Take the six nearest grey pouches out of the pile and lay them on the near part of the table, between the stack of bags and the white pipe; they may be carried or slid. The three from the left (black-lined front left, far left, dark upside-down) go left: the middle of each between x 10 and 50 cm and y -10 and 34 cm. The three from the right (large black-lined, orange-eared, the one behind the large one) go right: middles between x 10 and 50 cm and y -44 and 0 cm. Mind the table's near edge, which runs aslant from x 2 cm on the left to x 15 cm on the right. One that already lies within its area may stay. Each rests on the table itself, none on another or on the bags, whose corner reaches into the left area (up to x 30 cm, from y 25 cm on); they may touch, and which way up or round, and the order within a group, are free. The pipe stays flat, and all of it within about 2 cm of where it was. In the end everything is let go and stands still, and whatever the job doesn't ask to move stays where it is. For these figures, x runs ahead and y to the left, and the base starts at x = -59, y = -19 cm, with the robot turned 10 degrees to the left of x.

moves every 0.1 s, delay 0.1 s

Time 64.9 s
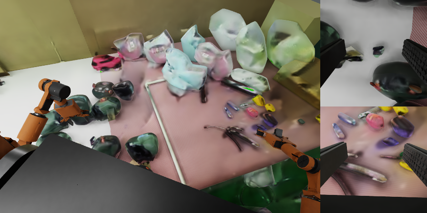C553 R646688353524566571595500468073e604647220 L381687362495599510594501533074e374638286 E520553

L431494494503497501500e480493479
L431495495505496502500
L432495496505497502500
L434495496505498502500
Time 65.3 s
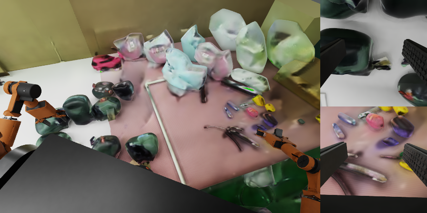C553 R646688353524566571595500468073e604647220 L352684360493599516593501536074e365634278 E520553

L449496498504499502500
L463498498503499501500
L482500499
L495500500e503502501
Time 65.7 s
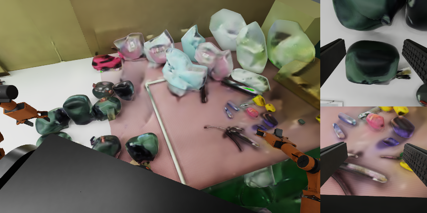C553 R646688353524566571595500468073e604647220 L335683359491598520593501538074e359631274 E520553

Le504503502
hold
hold
hold
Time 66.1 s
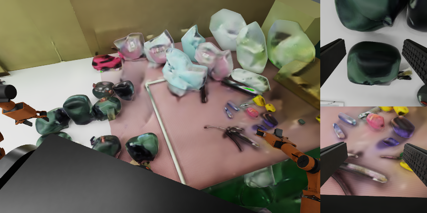C553 R646688353524566571595500468073e604647220 L336683359491598520593501537074e360632273 E520553

L496512500
L493523500500499501500
L491537501500495500500
L489547502499493500500
L490551503499495500500
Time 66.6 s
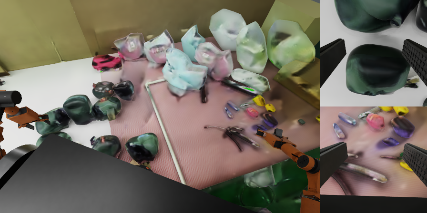C553 R646688353524566571595500468073e604647220 L331697360489598519590502543074e363634272 E520553

L493551506
L496543506
L498534506
L502524499
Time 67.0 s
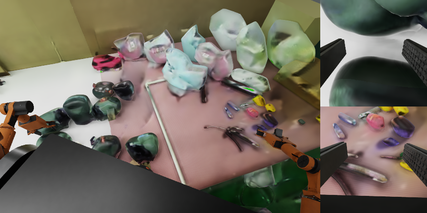C553 R646688353524566571595500468073e604647220 L329715362489598519590502544074e366636273 E520553

L506517491
L509509484
L511504480
L517502470
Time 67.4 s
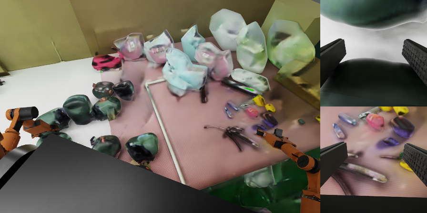C553 R646688353524566571595500468073e604647220 L332719357489598519590501544074e370638267 E520553

L522502461
L525502454
L526502452
L527502452498499499500
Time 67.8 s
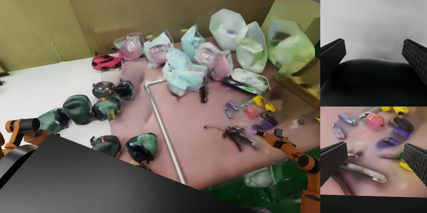C553 R646688353524566571595500468073e604647220 L343719340489597520590501543074e377640251 E520553

L527502452497499498500
L527502452495500498500
L527502452494500497500
L527502453493500496500
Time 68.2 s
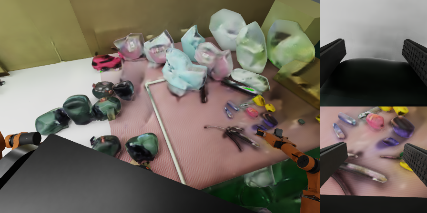C553 R646688353524566571595500468073e604647220 L354719320492599513590501544074e386640237 E520553

L526502452491500496500e520499480
L521501462491500496500e515502492
L518501472491499495500
L508500487495500497500
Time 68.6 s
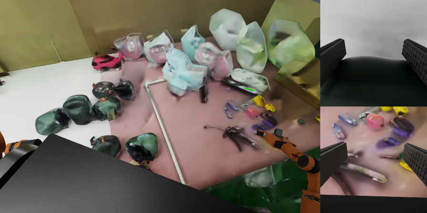C553 R646688353524566571595500468073e604647220 L363720303499600500590501544074e391639231 E520553

L502501497
hold
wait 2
L499494511
L499487523
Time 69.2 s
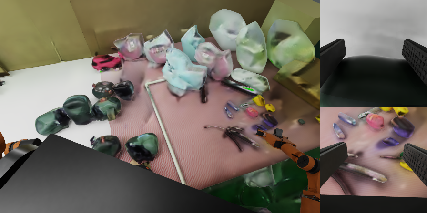C553 R646688353524566571595500468073e604647220 L364719304499600499590501544074e389640235 E520553

L498477541
L498470553502500501500
L499466561504502502500e494510556
L500465561504503502500e496508558
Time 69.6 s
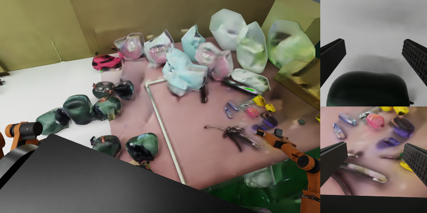C553 R646688353524566571595500468073e604647220 L363707324498600501590501544074e384643251 E520553

L500465562505504502500
L500466562506506503500
L501467562506507503500
L501467563506507502500
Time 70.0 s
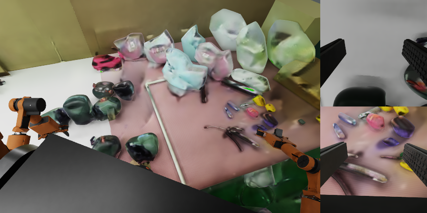C553 R646688353524566571595500468073e604647220 L363693350495599509593502536074e381642274 E520553

L501468563506507502500e495490552
L501469563507508502500e497488551
L502471565506508501500
L501473566504507501500
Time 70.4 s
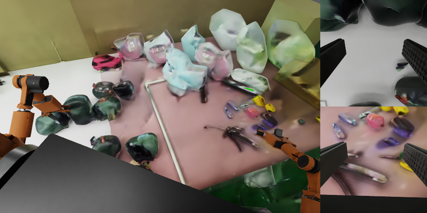C553 R646688352524566571595500468073e604647220 L363681376494598518597501526074e377636295 E520553

L501475566503507501500
L502477566502507500500
L501480566501505500500
L501483566501504500500
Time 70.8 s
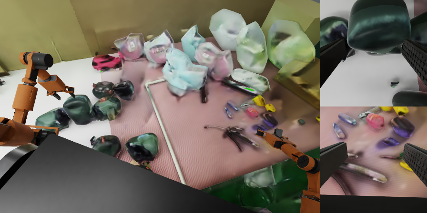C553 R646688352524566571595500468073e604647220 L363672403495598520599502517074e375625316 E520553

L501488552501503500500
L500491537501502500500
L500496518
L501498506
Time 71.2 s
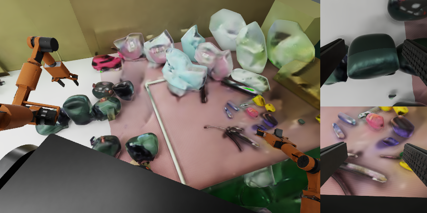C553 R646688352524566571595500468073e604647220 L363668420496598522599501514074e375614329 E520553

hold
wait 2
L501512504
L502523508500501500500
L503537515505504500500
